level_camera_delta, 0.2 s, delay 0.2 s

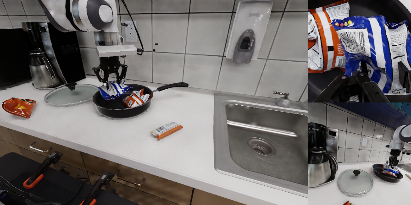R -176 247 603, -1 100 -2, -85 -2 -52, 44. Camera 361, 0 47 88, 100 0 0

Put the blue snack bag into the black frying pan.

R496567494501500499499
